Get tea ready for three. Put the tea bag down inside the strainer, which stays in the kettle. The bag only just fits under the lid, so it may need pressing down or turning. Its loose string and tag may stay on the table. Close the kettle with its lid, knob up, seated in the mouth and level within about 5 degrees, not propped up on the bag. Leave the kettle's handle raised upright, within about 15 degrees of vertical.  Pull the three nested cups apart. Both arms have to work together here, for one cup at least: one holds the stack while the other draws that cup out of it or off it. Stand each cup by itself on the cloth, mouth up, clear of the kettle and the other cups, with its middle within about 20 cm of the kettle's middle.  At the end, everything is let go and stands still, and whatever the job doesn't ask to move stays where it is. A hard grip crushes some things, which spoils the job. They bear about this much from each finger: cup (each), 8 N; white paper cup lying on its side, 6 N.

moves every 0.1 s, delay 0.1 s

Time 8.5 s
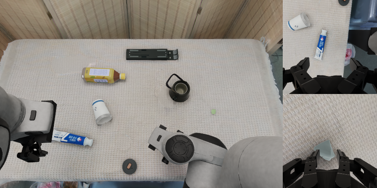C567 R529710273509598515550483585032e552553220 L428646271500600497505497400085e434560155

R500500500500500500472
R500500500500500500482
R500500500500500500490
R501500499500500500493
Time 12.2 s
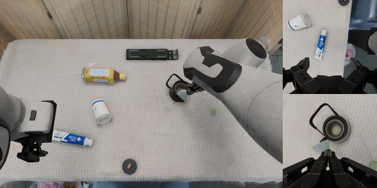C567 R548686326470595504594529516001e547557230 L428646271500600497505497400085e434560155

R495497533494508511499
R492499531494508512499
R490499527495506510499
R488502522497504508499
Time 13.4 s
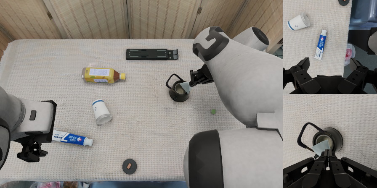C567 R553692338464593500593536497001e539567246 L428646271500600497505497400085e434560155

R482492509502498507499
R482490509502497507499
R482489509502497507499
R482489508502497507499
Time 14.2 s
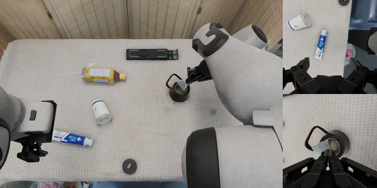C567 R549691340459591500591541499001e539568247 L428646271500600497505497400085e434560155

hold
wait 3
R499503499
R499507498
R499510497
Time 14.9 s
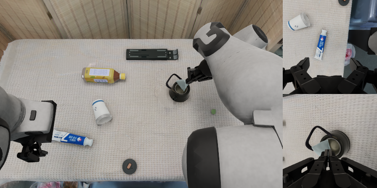C567 R548691340458591500591542499001e539568247 L428646271500600497505497400085e434560155

R500514497
R502516497
R503517497
R503517498
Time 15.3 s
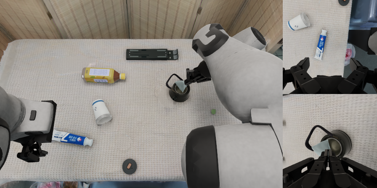C567 R548693339457590499590543499001e539569248 L428646271500600497505497400085e434560155

R503517499
R504516500
R504516500
R505516501
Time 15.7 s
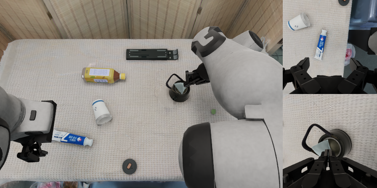C567 R547696339456590499590544499001e538570250 L428646271500600497505497400085e434560155

R505516502502500497499
R505513502502500497499
R505513502501500497499
R505513502501501497499
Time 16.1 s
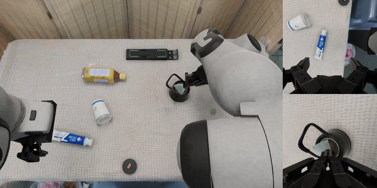C567 R547699338456590499590544500001e538571251 L428646271500600497505497400085e434560155

R505513502501501497499
R505513502501501497499
R504513502501500497499
R504511501501500496499
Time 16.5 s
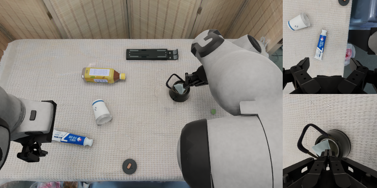C567 R547700339455589499589545499001e538572251 L428646271500600497505497400085e434560155

R504509502501500497499
R504507502501500497499
R504505502
R503503502
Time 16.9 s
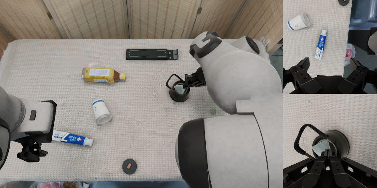C567 R548702339457590499590543500001e537572252 L428646271500600497505497400085e434560155

R502500501
R500499501
hold
hold
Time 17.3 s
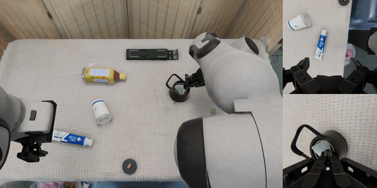C567 R549702339458591500591542500001e537573252 L428646271500600497505497400085e434560155

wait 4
R499498500500500500514
R499498500500500500513
R499499499500500500511
R499499499
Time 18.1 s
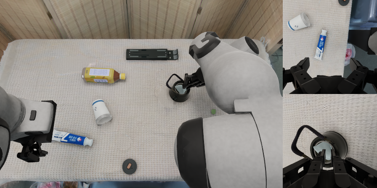C567 R548702339458591500591542500014e537573252 L428646271500600497505497400085e434560155

hold
hold
hold
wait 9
R501484500 L511509496500495500460
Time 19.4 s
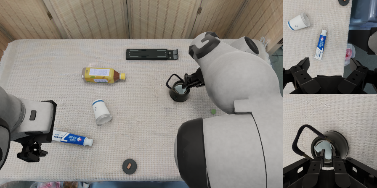C567 R548702339458591500591542500014e537572252 L428646271500600497505497400085e434560155

R502469500 L522519493500489500460
R502455499 L532528489501484500460
R510449497499500498500 L538534487501482501462
R517449494499499498500 L540536485501480501471
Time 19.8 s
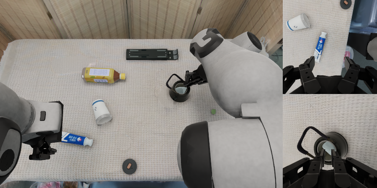C567 R549696341460591501591540501014e538570249 L433650270500600496514496401059e435560155

R523453491499498497500 L540536484502480500480
R532463489498497495500 L539535485502480500489
R538472489498497494500 L538534485502480500500
R541478489498496492500 L537534485502480500500
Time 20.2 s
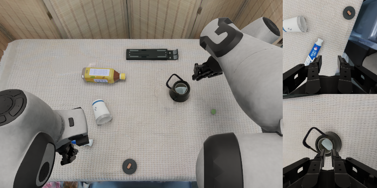C567 R557683341464593502593535505014e543564243 L445659266500600496532497405034e436560155

R543481490498496492500 L538534485502479500500
R544482491498495491500 L538535486502479500500
R545481493498495491500 L538536486501479500500
R547480495499495491500 L538537486501480500500
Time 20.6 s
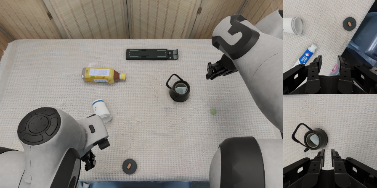C567 R570678339473596502596527508014e546562240 L456668263500600498549499413034e438560155

R549479497499494491500 L538537486500480500500
R550479497499494490500 L538538486500480500500
R551480497499493490500 L539538486500479499500
R551480496499493490500 L539538486500479499500
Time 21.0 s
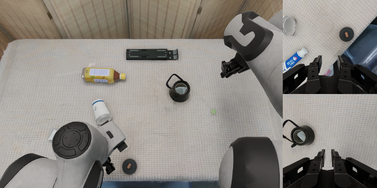C567 R584673339483599501598517512014e548561239 L467677260499600500565500424034e439558159

R548481497499493491500 L537536486500481499500
R537485498499494493500 L528529489499485499500
R533487498498495494500 L525525490499487499500
R529489498498495495500 L523521492499488499500e513494524
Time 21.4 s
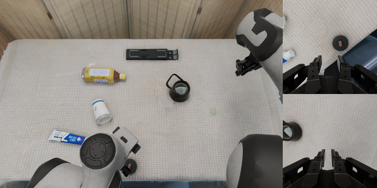C567 R596668338491600502598509517014e550561239 L476686257499600500576501435034e442556166

R527490498498496495500 L522519493499489499500e513496522
R526491498498496495500 L521516494499490499500
R523492498498496495500 L517514497499491499500
R520493499498497496500 L515512499499492498500
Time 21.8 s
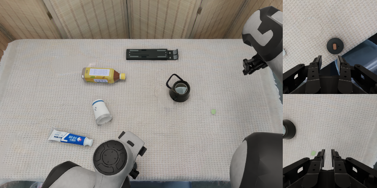C567 R602666338495600502598505519014e551561239 L481690254499600500581501442034e444555171

R519493499498497496500 L513511500499492498500
R519494499498497496500 L513510499499493498500
R519494499498497496500 L513510499499493499500
R519495499498497496500 L513509499499494499500
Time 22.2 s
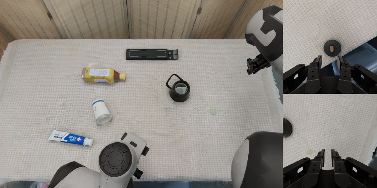C567 R605665338497600502598502521014e552561239 L483693254499600501584501446034e446554174

R516496499498498497500 L510507500499495499500
R513497500498498498500 L508505501499496499500
R511497500498498498500 L506504501499496499500
R510498500498498498500 L505503501500497499500
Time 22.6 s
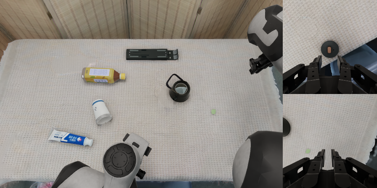C567 R607664338498600502598501521014e552561239 L485694253499600500585501448034e446554176

R510498500498498498500 L504503501
R510498500498498498500 L504503501
R509499500498499498500 L503503501
R506500499 L503502501
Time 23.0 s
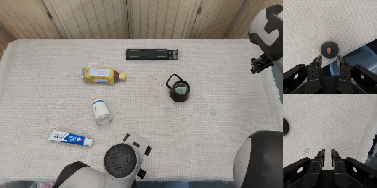C567 R608663338499600502597500522014e552561239 L486694254499600501586501449034e447554177

R502501499 L502501500
hold
hold
hold
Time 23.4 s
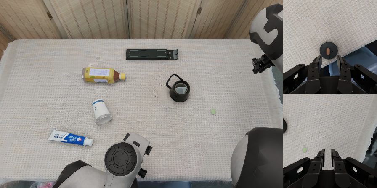C567 R610663338501600500597499523014e552561240 L486695254500600500587500450034e447553178

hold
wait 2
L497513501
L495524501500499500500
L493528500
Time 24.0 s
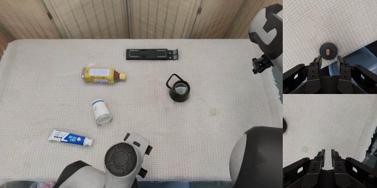C567 R610663338501600500597499523014e552562240 L487695254500600501587500450034e447553180

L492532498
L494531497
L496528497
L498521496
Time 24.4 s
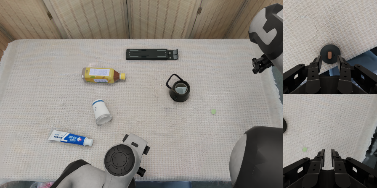C567 R609663338501600500597499523014e552562240 L485703255500600501588500452034e448553191

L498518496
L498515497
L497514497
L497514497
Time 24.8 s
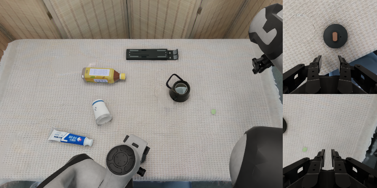C567 R609663338501600500597499523014e552562240 L485707255500600501588500452034e447553201

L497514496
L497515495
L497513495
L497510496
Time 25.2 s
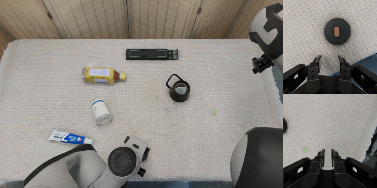C567 R609663338501600500597499523014e552561240 L485710255500600502587501451034e444554209

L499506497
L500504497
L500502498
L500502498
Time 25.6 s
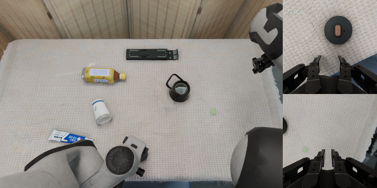C567 R609663338500600500597500523014e552561240 L485712254501600500588499452034e442555214

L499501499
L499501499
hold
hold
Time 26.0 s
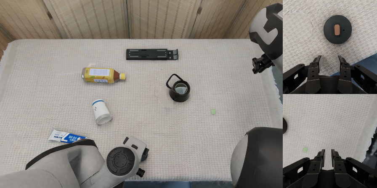C567 R609663338500600500597500523014e552561240 L485712254501600500587500451034e442555214

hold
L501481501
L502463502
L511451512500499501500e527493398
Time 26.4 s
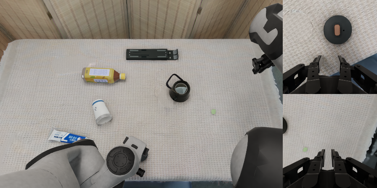C567 R609663338500600500597500523014e552561240 L485712254501600499588499452034e442555213

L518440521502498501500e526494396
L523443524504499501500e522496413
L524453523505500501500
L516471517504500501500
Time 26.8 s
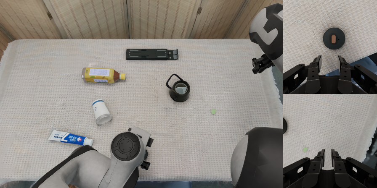C567 R609663338500600500597500523014e552561240 L491701260501600498590498456034e447553199

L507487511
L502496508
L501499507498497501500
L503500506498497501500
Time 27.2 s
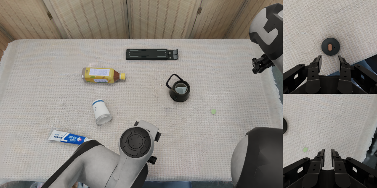C567 R609663338500600500597500523014e552561240 L494695264501600501590500456034e449553193

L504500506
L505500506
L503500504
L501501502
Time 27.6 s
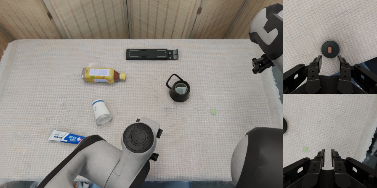C567 R609663338500600500597500523014e552561240 L496695266501600501590500457034e449553195

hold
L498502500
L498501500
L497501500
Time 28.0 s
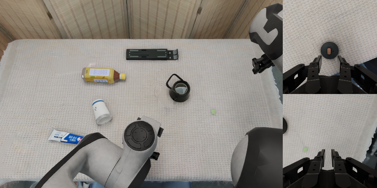C567 R609663338500600500597500523014e552561240 L497695267501600500591500457034e449553196

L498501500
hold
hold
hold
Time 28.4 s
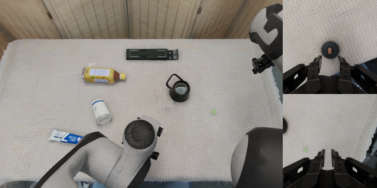C567 R609663338500600500597500523014e552561240 L496695267500600500591500458034e449553196

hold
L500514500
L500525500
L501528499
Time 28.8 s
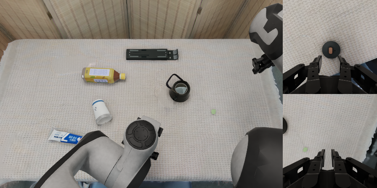C567 R609663338500600500597500523014e552561240 L495696267497600500590503457034e448553199

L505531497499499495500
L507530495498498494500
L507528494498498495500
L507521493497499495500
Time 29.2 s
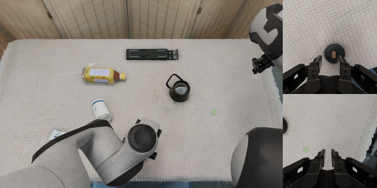C567 R609663338500600500597500523014e552561240 L494703268496600502590504457034e442555213

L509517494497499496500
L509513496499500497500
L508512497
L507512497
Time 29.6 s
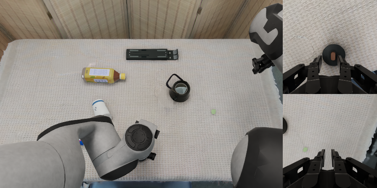C567 R609663338500600500597500523014e552561240 L494708267498600500591501458034e438557222

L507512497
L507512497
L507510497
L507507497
